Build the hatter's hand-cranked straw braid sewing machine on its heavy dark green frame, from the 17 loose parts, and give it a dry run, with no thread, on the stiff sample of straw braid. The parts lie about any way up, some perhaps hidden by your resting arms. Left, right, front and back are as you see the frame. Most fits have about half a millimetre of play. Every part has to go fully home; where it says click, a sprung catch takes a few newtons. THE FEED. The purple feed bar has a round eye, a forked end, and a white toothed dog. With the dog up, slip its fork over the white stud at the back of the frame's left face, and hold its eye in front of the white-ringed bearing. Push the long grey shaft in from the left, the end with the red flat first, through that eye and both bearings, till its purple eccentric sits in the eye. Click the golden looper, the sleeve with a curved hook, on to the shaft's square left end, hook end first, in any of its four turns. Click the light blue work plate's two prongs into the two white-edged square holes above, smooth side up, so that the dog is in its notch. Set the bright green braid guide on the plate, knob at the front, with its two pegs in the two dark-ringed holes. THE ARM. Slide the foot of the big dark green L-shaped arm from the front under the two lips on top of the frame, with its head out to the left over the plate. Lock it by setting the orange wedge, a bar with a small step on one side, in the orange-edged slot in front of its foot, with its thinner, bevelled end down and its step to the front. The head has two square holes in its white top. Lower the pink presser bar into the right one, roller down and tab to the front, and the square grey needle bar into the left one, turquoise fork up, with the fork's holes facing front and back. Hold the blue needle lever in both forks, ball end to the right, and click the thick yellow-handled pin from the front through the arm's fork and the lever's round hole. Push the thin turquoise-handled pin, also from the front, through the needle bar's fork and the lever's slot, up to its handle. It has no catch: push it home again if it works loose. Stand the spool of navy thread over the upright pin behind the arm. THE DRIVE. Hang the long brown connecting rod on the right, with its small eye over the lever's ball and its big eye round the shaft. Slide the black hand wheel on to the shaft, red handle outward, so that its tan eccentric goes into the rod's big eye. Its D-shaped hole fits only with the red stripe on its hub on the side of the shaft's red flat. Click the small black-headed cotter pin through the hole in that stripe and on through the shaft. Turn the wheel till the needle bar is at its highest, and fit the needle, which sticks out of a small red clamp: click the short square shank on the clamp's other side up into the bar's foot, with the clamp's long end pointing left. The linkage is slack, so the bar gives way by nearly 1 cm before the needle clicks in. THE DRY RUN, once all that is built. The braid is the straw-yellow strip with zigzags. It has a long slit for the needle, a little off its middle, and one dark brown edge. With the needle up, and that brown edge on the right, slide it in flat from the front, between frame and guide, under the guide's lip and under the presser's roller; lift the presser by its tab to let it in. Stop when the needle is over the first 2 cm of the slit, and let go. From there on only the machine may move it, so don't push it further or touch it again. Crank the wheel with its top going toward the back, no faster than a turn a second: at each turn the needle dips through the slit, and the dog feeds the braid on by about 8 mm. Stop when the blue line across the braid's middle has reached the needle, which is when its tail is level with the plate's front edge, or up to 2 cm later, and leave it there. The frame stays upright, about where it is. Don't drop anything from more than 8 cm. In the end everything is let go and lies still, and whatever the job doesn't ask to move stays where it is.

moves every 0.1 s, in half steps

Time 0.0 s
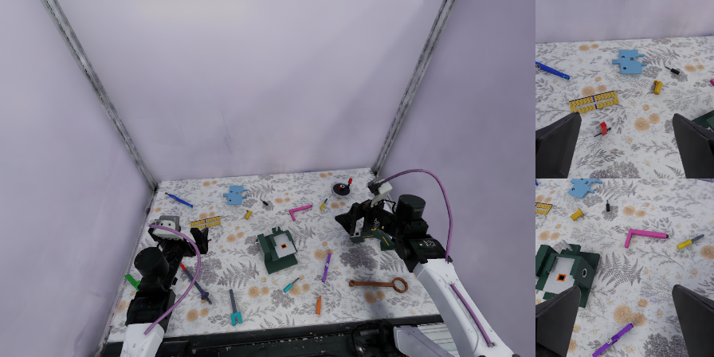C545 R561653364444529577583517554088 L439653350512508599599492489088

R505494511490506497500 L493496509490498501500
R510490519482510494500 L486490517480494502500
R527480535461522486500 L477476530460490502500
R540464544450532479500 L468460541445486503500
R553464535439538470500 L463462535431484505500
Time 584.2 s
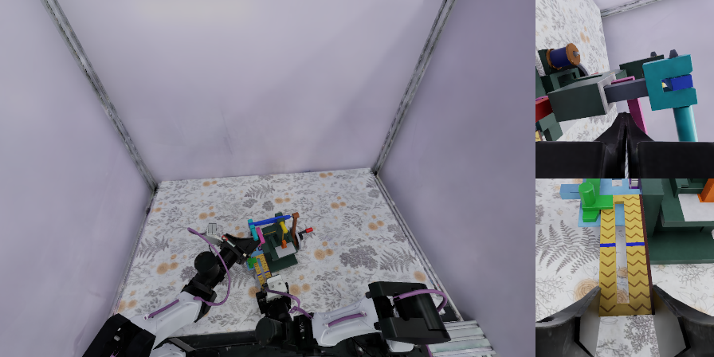C545 R497697322470523593595496531045 L490669350558500582523404484000

R492498499
R494498499
R494498499
R494498499
R496498500
R496498500
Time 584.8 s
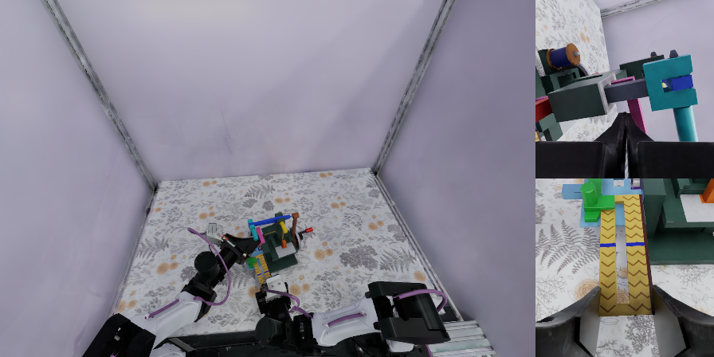C545 R497697322470523592595496532045 L490669350558500582523404484000

R496498500
R496498500
R496498500
R496498500
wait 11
R495498506
R495498510
R495498510
R493498511
R493498513
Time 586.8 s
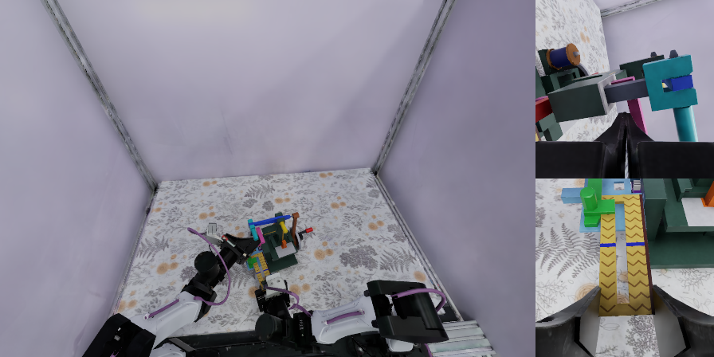C545 R496697324470523592595497532045 L490669350558500582523404484000

R495498512
R493498513
R493498513
R495498512
R493498513
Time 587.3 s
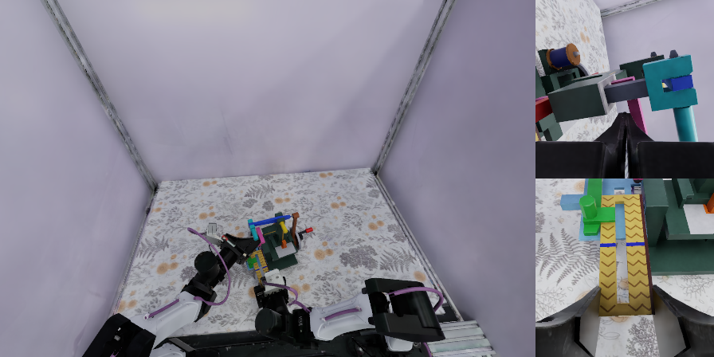C545 R496697326470523592595497532045 L490669350558500582523404484000

R493498513
R493498513
R493498515
R492498517
R493498515
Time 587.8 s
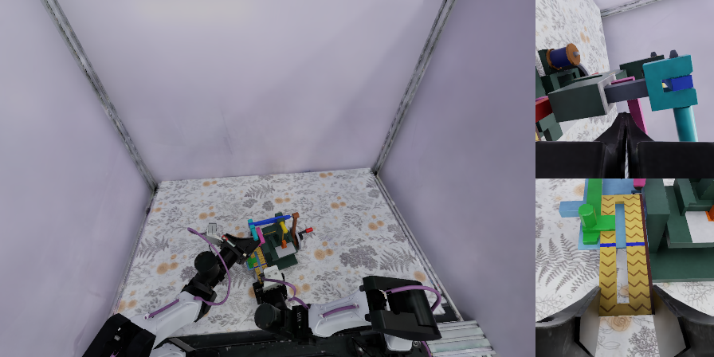C545 R495697329470523592595497532045 L490669350558500582523404484000

R493498515
R493498515
R493498515
R492498517
R492498517
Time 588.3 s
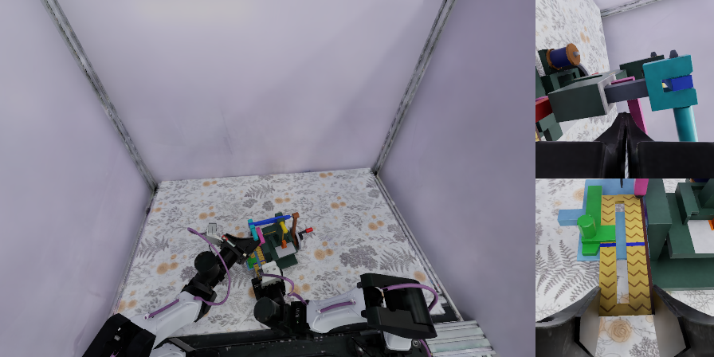C545 R494697332469524592595497532045 L490669350558500582523404484000

R493498515
R495498510
R497498506
hold
hold
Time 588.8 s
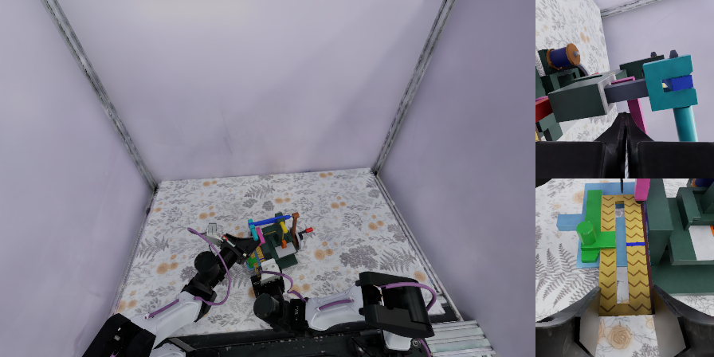C545 R493697333469524592595497532045 L490669350558500582523404484000

L500508496
L501518494498502500500
L497526494
L493534491
L491544487496500502500
L492552483494500503500
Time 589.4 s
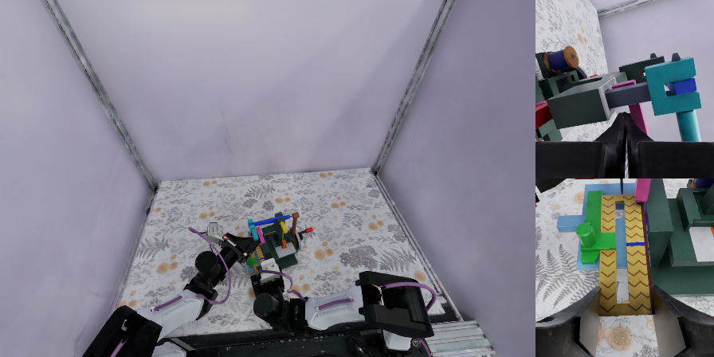C545 R493696334469524592595497532045 L491669351559498581522404481000

L490552481492500503500
L486552475489500505500
L483554470487500505500
L479554466485500507500
L477572464479498508500
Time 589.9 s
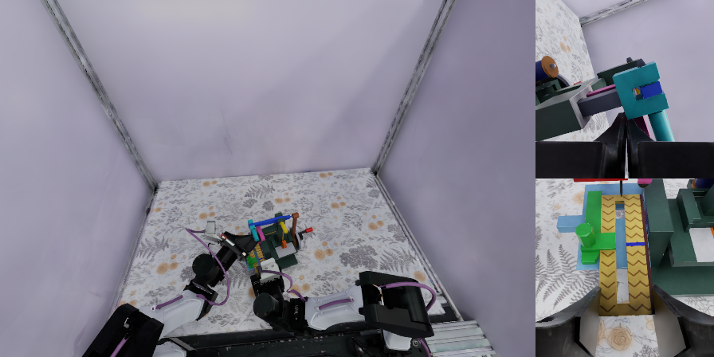C545 R493696334469524592595497532045 L491663350559487580518406471000

L474598461469498513500
L475612463464498515500
L477612468464498517500
L483616472462500516500
L486620477460500516500
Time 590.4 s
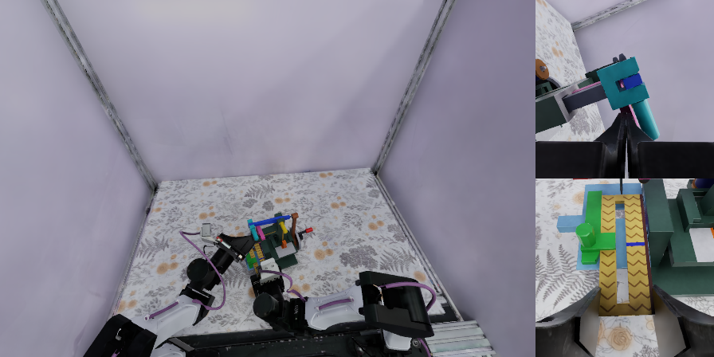C545 R493696334469524592595496532045 L489659347558482579516407467000

L488624479458500518500
L490634483454498520500
L490636483454498520500
L489634485454498520500
L491628487456498518500
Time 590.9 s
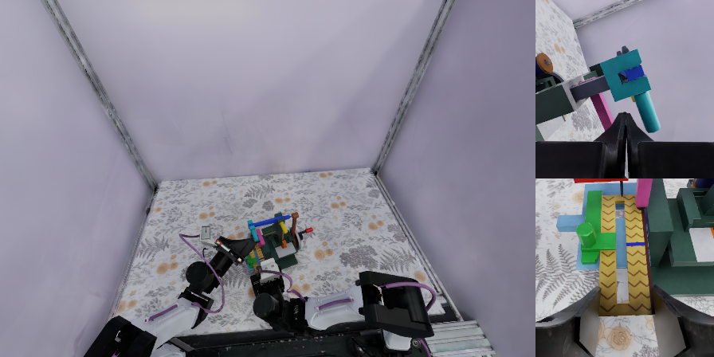C545 R493697334470524592595496532045 L488663346558485580517406470000

L493610491460498516500
L494588497466498515500
L498568502473498511500
L498552502477498510500
L498542502483500506500
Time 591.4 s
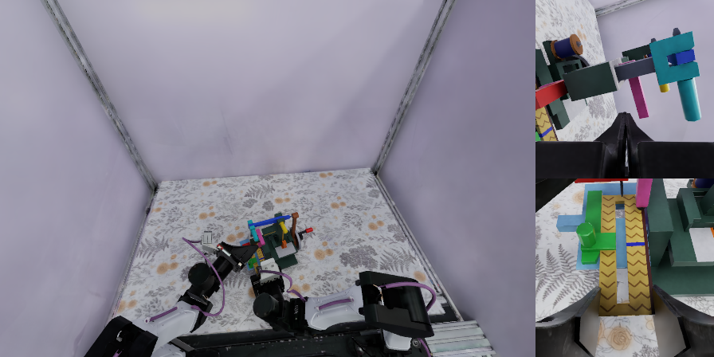C545 R493697334469524592595496532045 L487672345559496581522404480000

L500534500485500505500
L500522500492500503500
L500516500494500503500
L502508500
hold
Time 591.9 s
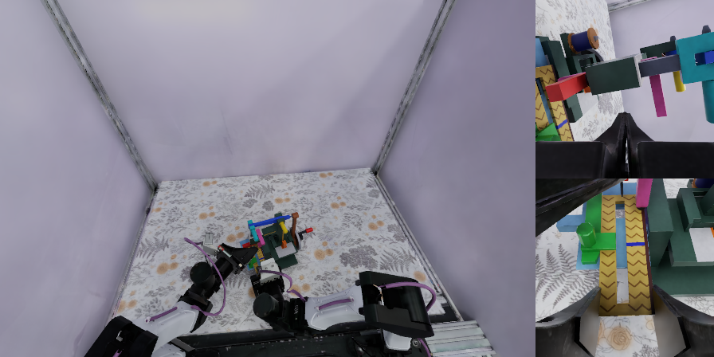C545 R493697334469524592595496532045 L487676345558502581524404486000

hold
L502494500
L502494500
L502494500
L502494500
L502494500
L500494500
R500500500500500502536 L500494502
R500500500500500502536 L500494502
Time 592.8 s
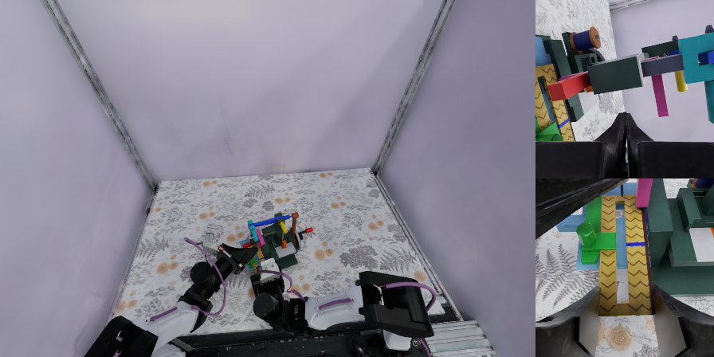C545 R493696334469524592595496532061 L487676345558503581524404486000

R500500500500500502534 L500496500
L500494500
R503500490 L500494502
R506498480 L500496500
R511496471 L500496500
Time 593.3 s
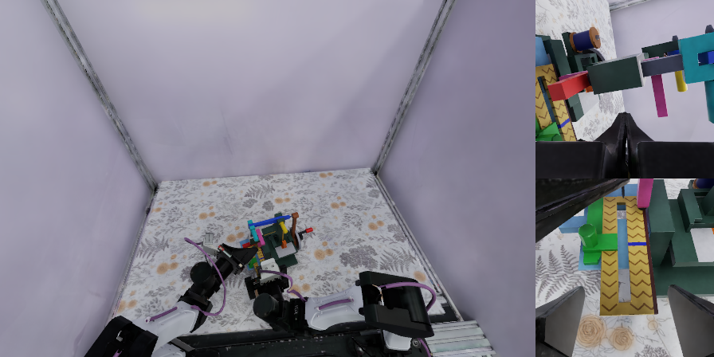C545 R492696333469524592594498533080 L487676345558503581524404486000

R518494463 L500494500
R526490460 L508498499498504500500
R534486463 L516502496496508500500
R540484462500508496500 L525506494492512503500
R546490458499508494500 L529508493489518505500
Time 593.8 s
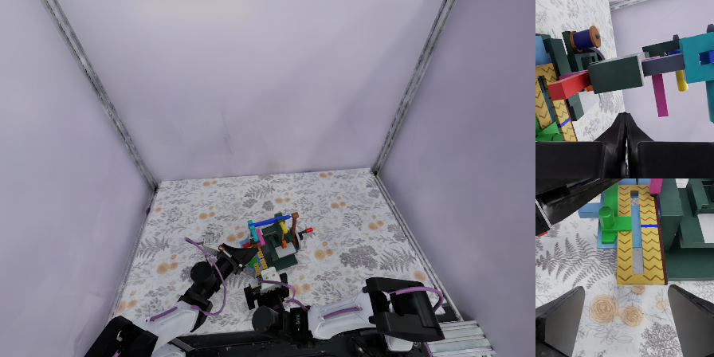C545 R492695325466524591594500535080 L488676345559504580524404487000

R563486472495512491500 L535510489487522509500
R576476487491516489500 L536514485487524511500
R612458531483524486460 L530516483489526515500
R639444563477530484460 L524516480492526519500
R668446590468534481467 L518512478498528522500
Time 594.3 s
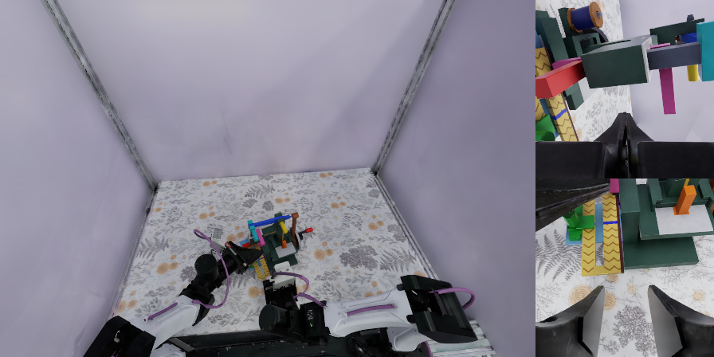C545 R506687327476532592597501525041 L492678343568512572528405489000

R679456599460534478494 L512506475504530522500
R683474584452528477500 L503500472511534527500
R680488567446524479500 L495498471517536530500
R678494551437524484500 L487494469525538533500
R673490541432524492500 L483494466529538533500
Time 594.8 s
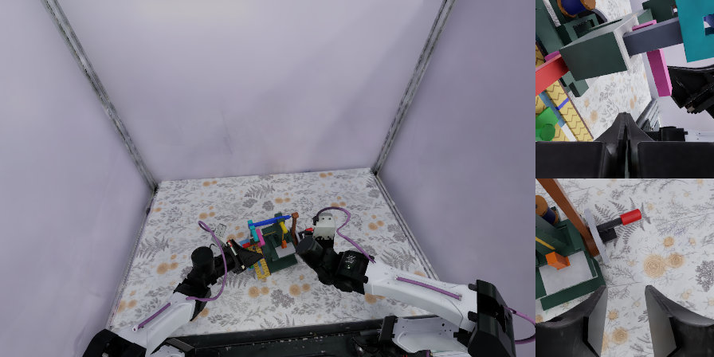C545 R539676349501554584600502497037 L491677339577517562539411476000

R656486533428528501500 L477496466533536531500
R640488525423530511500 L473496467537536532500
R612498529415538526500 L457490468555538537500
R589514535406546537500 L441484466570540543500
R545536536402558555500 L420480472592536551500
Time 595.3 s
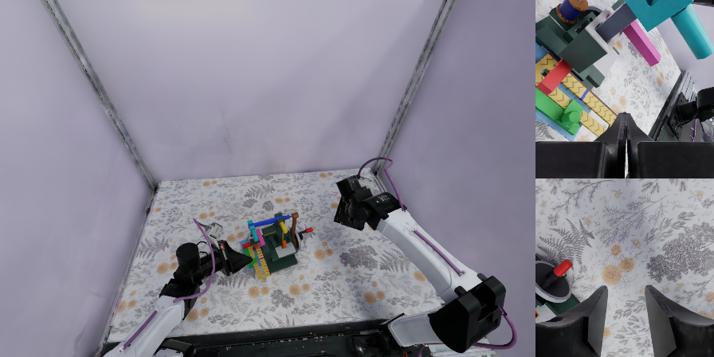C545 R566668366514583555592510462037 L482675336582517554550433446000

R507544531403568569500 L410480475605532558500
R441548512406580577500 L413490486599524558500
R392546498406588581500 L420500492587514557500
R356544474411588572500 L442510496562510544500
R341542457414584560500 L460516496543506534500
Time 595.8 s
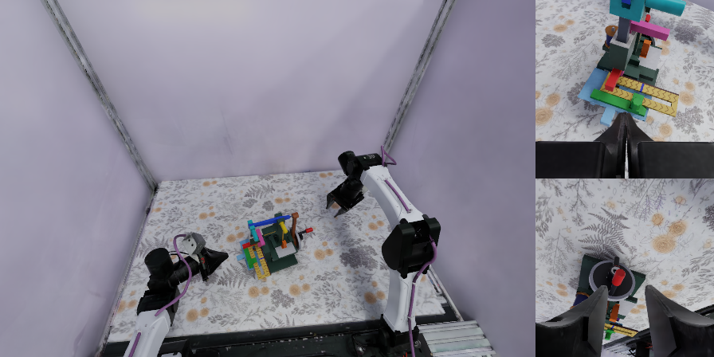C545 R556677380488599511557516420037 L465671337579512560561490421000

R371550445432562540500 L483520492522508520500
R405554447451544525500 L495520489507506511500
R446552455467528513500 L501520488498506504500
R473550465477518508500 L501520488494506501500
R486524479487512505500 L503520488492504499500
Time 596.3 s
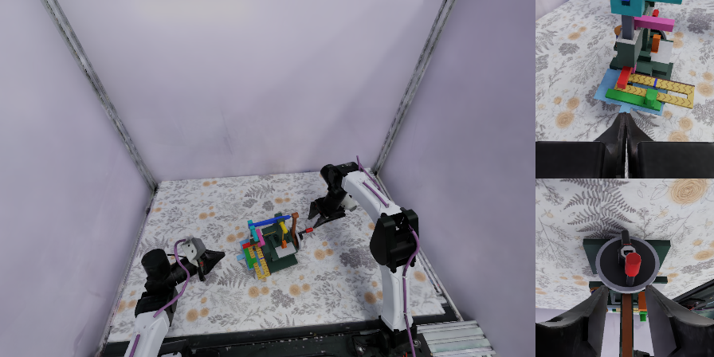C545 R541688375477597493538502407037 L463671337579512560560503420000

R492510481491506505500 L503520488492504499500
R496500480492504503500 L503518488492504497500
R498498474490502503500 L503516490492502497500
R499498472488502503500 L501512494494502497500
R501498470488502503500 L500508496
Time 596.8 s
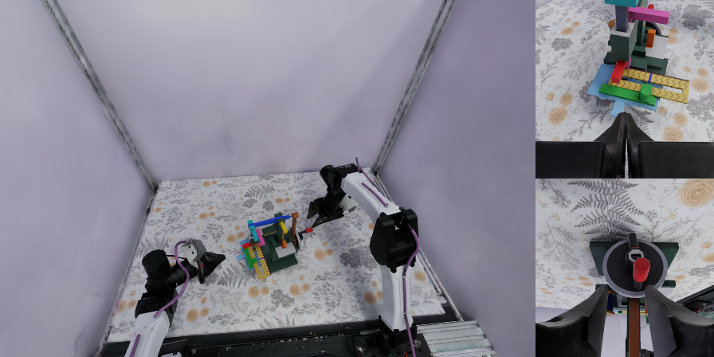C545 R540689376476597495536504407037 L463673336580514558559500419000

R501496472490502501500
R502494476492502501500
R502488482
R501486490
R501490494
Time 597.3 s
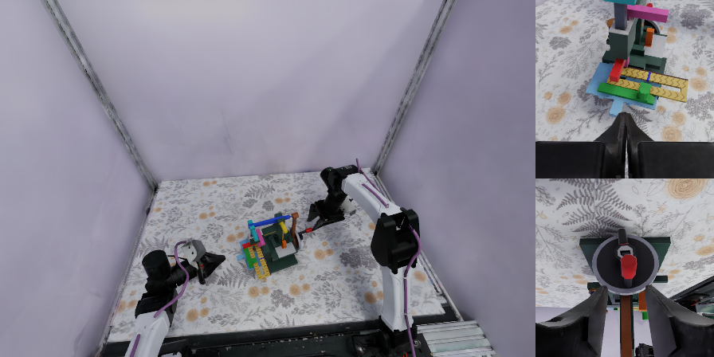C545 R540689373475596491535500406037 L464673336580514558558499419000

hold
hold
R500504502
R500504502
R500504502
R500504502
R500504502
R500504502
R500504502
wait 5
R498516498
R494526495
R494526495
R492522499
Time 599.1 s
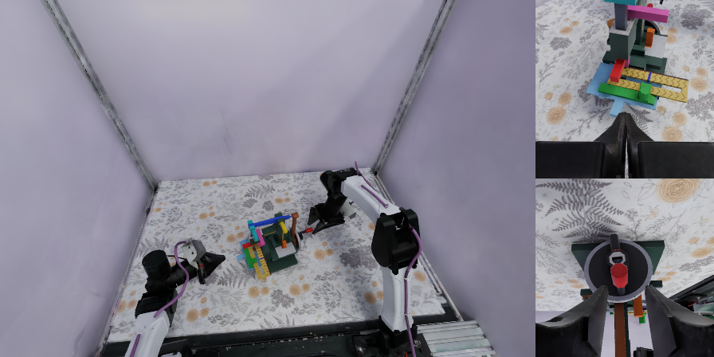C545 R540692371476596488535497406037 L463673336580514558559499419000

R489514507
R491516507
R491512507
R491510507
R491510505
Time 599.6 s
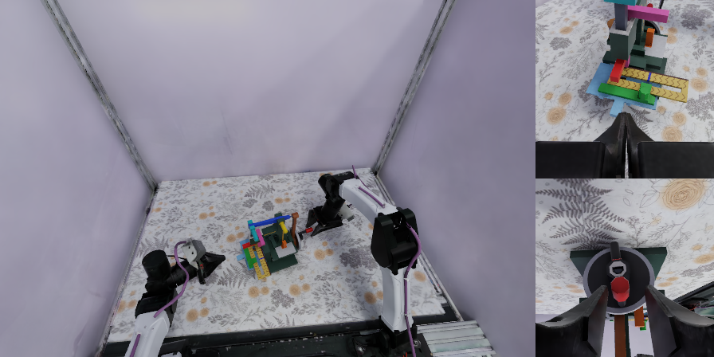C545 R539696371476596489535498406037 L463673336580514558559499419000

R491510505
R493506505
R495500508
R495496508
R495496506
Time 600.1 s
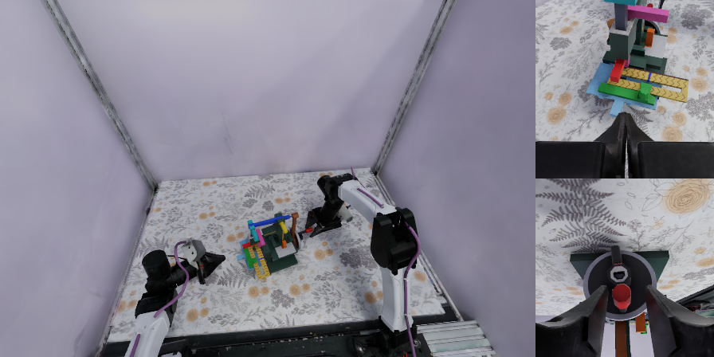C545 R538697371475596489535498406037 L463673336580514558559499419000

R497496506
R498496504
R498496504
R498494502
R498494502
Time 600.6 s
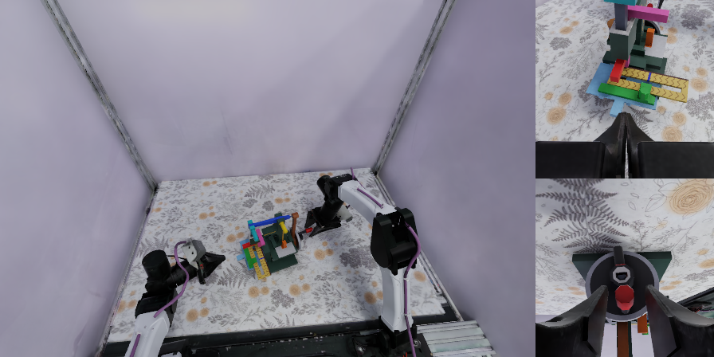C545 R538698371475596490535499406037 L463673336580514558559499419000

R500494500
R500494500
R500494500
R500494500
hold
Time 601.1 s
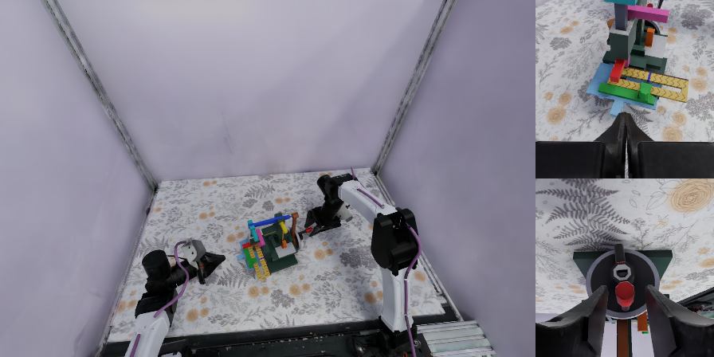C545 R538697371475596491535500406037 L463673336580514558559499419000

hold
hold
hold
R500500500498498500463
R500500500498498500463
R500500500500498500476
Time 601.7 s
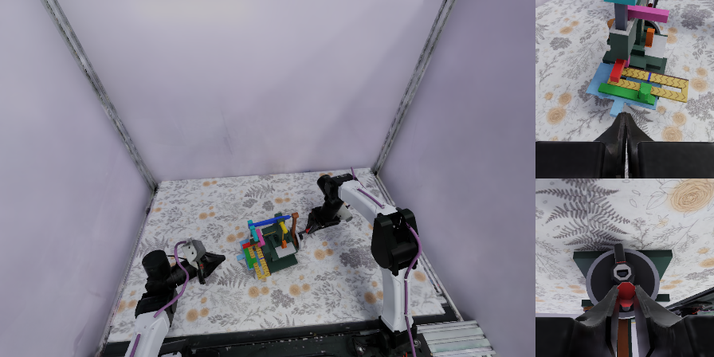C545 R538697371475596491535500406015 L463673336580514558559499419000

R500500500500500500487
R500500500498500500487
R500500500500500500487
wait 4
R494498516502500500506
R489498531506500501500
R488504541
R485512547502502502500
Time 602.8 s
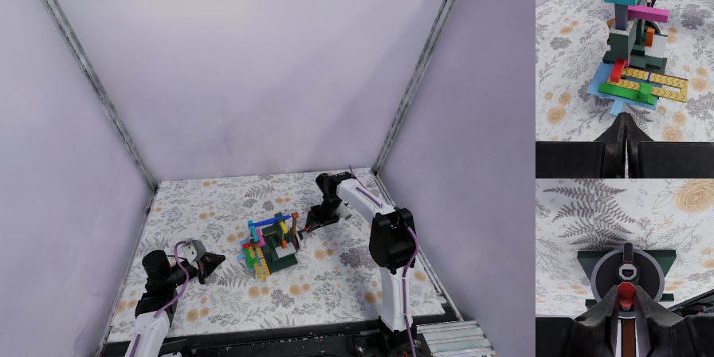C545 R537696373476597491535501406015 L463673336580514558559499419000

R485524551
R483536555
R486552545502500502500
R488564537500500500500
R496574516496500500500
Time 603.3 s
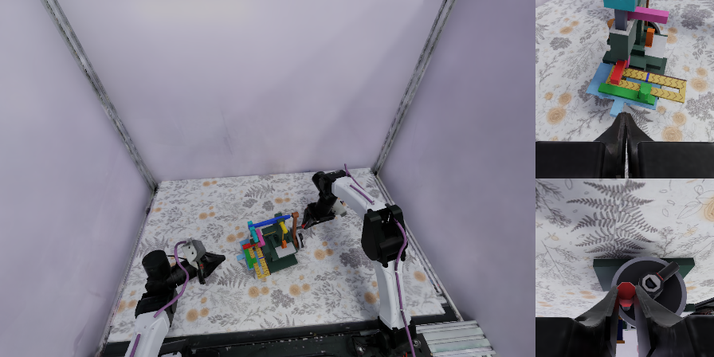C545 R535701379476597491535500406015 L463673336580514558559499419000

R502582500492500497500
R507578485492500497500
R511574473492500497500
R516566455490498497500
R519552444490498499500
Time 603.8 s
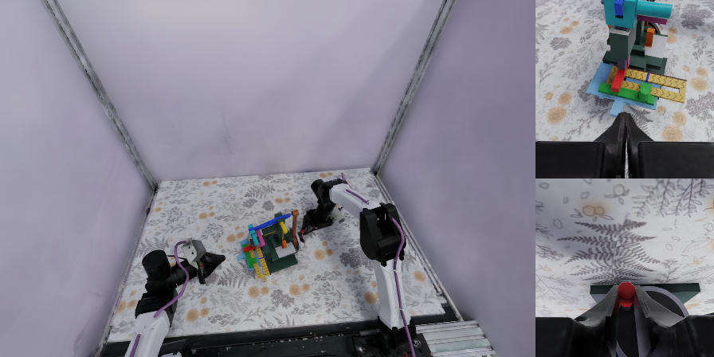C545 R536712376476596489535498406015 L463673336580514558559499419000

R524528440494498499500
R521506452
R518494462508500503500
R518488463506500503500
R518480462
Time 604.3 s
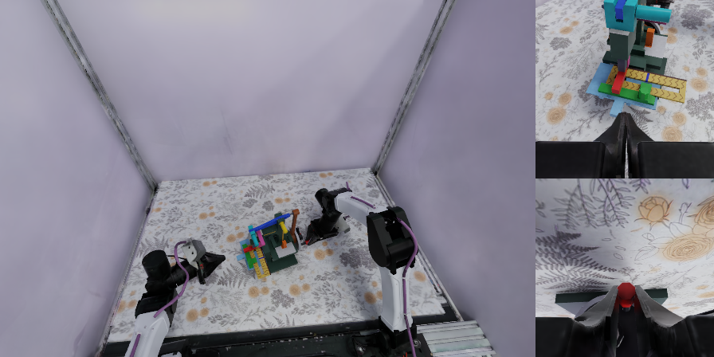C545 R539712367477597488535497406015 L463673336580514558559499419000

R518472458
R513456469502500504500
R508444483506500505500
R502440498506500505500
R497438512507500507500
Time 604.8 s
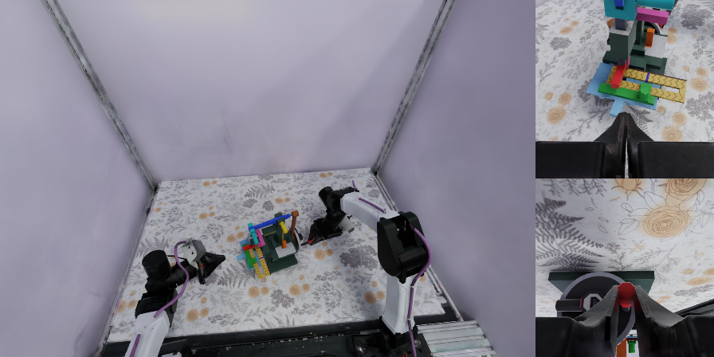C545 R540704364476597492535501406015 L463673336580514558559499419000

R494448524504500504500
R489456531
R486466541
R488484539
R487498533490500501500
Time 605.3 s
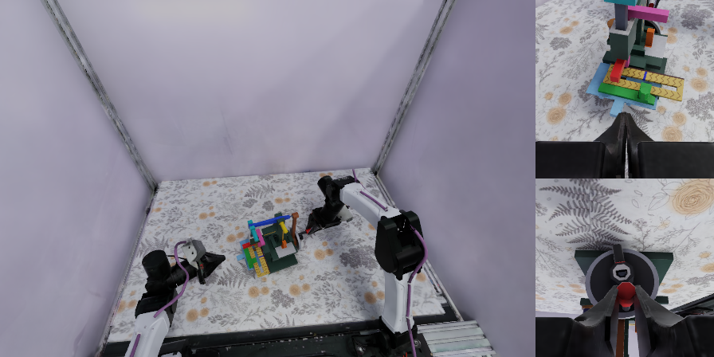C545 R538696371475597495535505406015 L463673336580514558559499419000

R484502539492500501500
R482514542
R482524546
R483536547
R483548549
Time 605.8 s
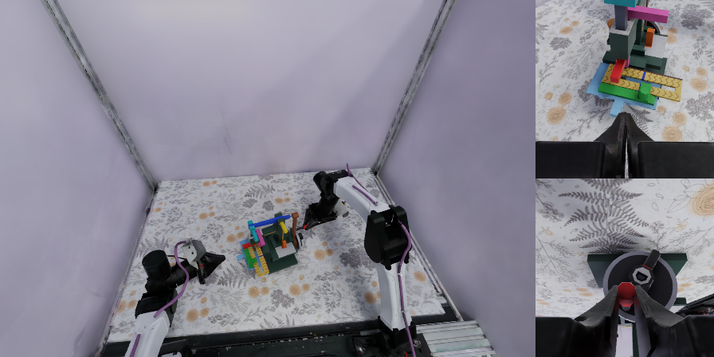C545 R536698377476597491535500406015 L463673336580514558559499419000

R489566531496500500500
R495582514492500499500
R500580498492500499500
R507574485492500499500
R513570469492500497500
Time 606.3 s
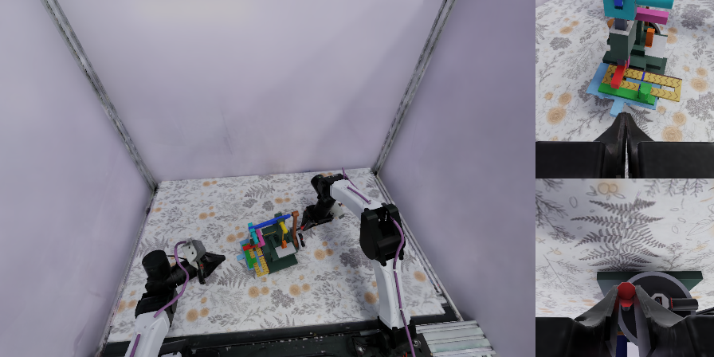C545 R535707380476597492535501406015 L463673336580514558559499419000

R516562455490498497500
R521546446492498499500
R521524446
R518502458506500505500
R518496462508500505500
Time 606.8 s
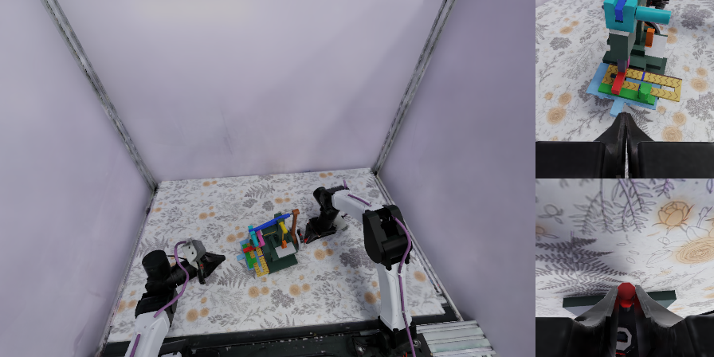C545 R538713369477596487535495407015 L463673336580514558559499419000

R518488462506500505500
R518480458
R516470461
R513460465
R508448483502500504500
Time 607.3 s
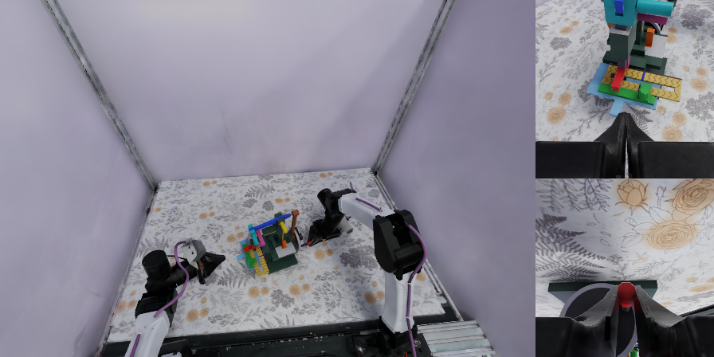C545 R540708364476597490535499406015 L463673336580514558559499419000

R502436498507500507500
R497438512505500507500
R494442522504500504500
R491456529
R491472529
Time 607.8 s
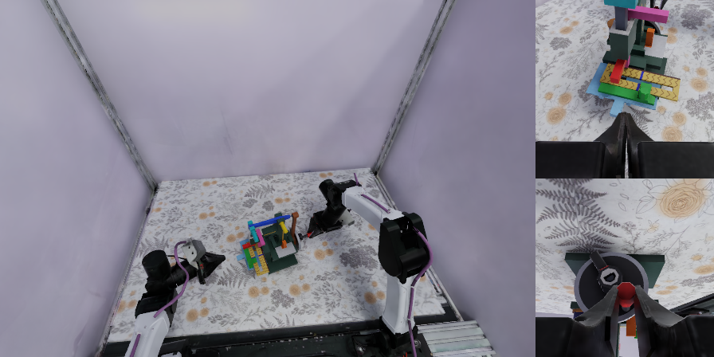C545 R539697368475597496535506407015 L463673336580514558559499419000

R494492520
R497500508490500501500
R495500512494500501500
R495498514
R492498519
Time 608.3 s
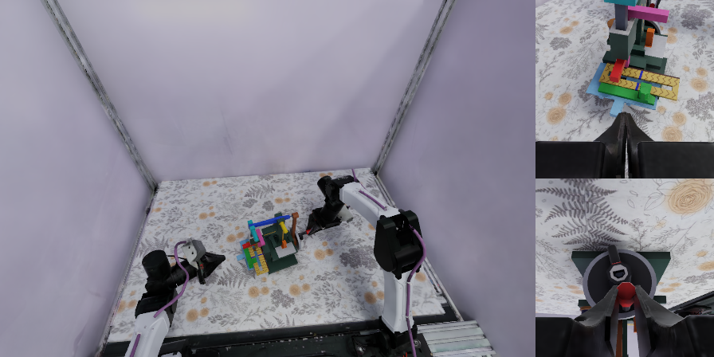C545 R538697370476597494535503406015 L463673336580514558559499419000

R490498521
R490498519
R493500513
R495502512498500502500
R495502512
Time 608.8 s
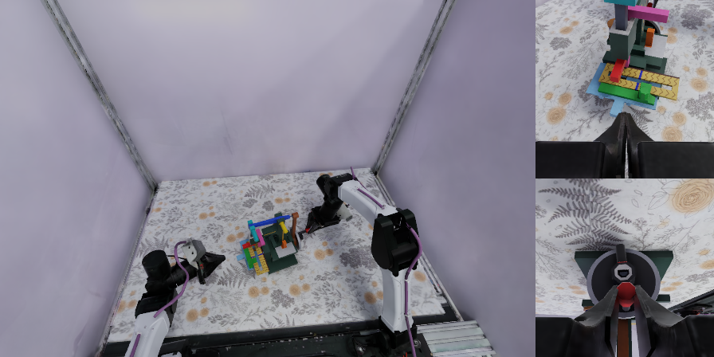C545 R538696371476597492535501406015 L463673336580514558559499419000

R495502512
R497502512
R497502512
R495502510
R493502505
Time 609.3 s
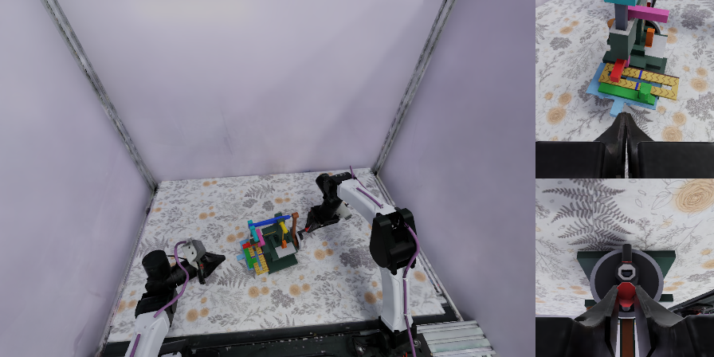C545 R537696372476597492535501406015 L463673336580514558559499419000

R496502502
R496502502
hold
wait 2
R497504514
R495506528500502502500
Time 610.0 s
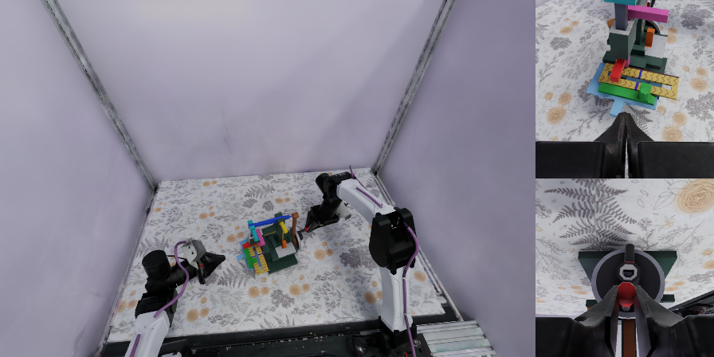C545 R537697374476597492536501407015 L463673336580514558559499419000

R491512535
R493518531
R493526531
R493536533
R496552520496502498500
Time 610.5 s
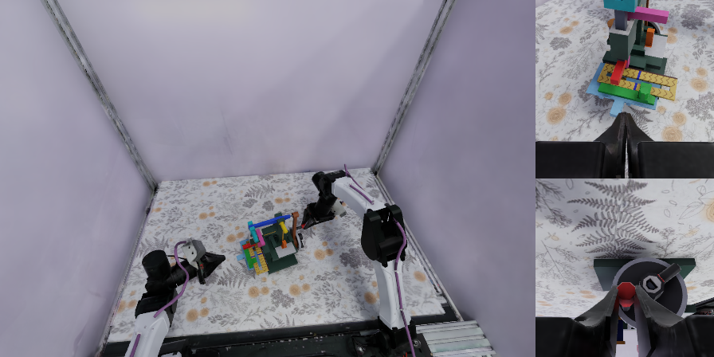C545 R535701379475596491536500407015 L463673336580514558559499419000

R500566504492500495500
R507562489494500495500
R510560477494500495500
R517556465494500495500
R518544458
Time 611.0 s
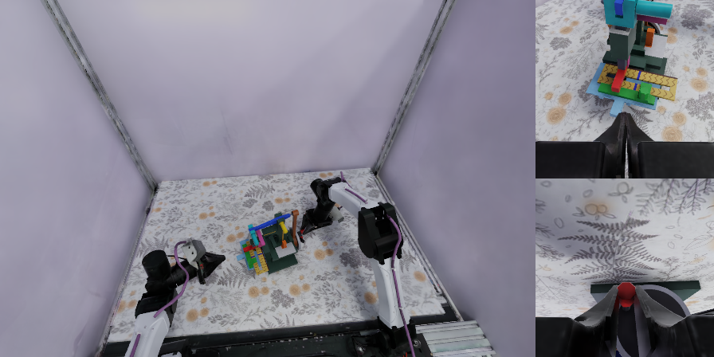C545 R535711377475596487536496407015 L463673336580514558559499419000

R521528450
R521514450
R524502454508500499500
R527496448
R530484443
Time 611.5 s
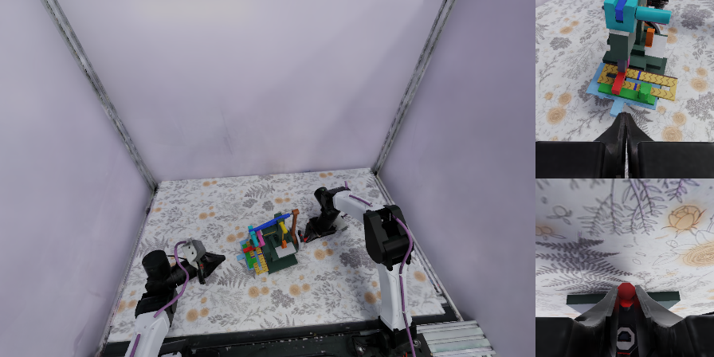C545 R538714370474596489535499406015 L463673336580514558559499419000

R528474438
R525458444
R521446452500500496500
R514432475504500498500
R507418493510502501500
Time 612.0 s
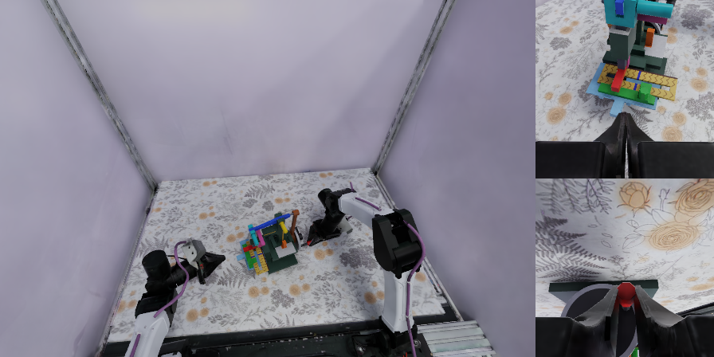C545 R540708365475596489535498406015 L463673336580514558559499419000

R501422508510502501500
R496428522510502501500
R493438535510502501500
R487448549512502501500
R485468555508502501500
